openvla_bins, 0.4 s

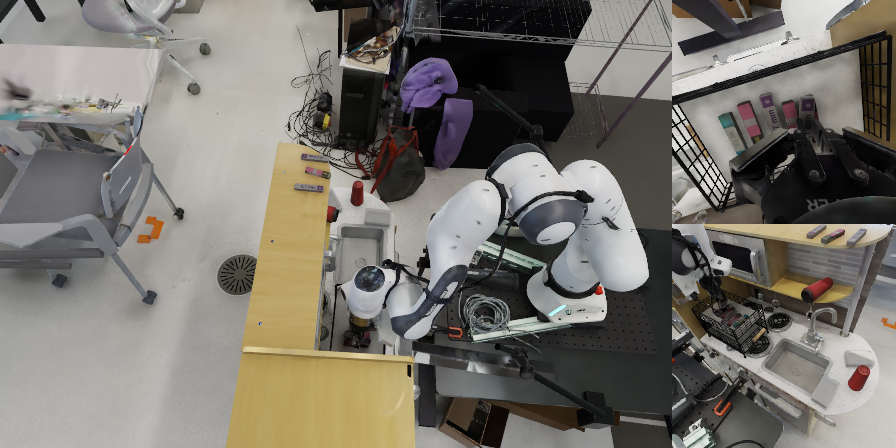R 66 327 1326, -3 60 80, -35 74 -57, 17. Camera 1469, 0 -51 -86

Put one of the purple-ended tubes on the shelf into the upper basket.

128 127 127 128 128 128 94
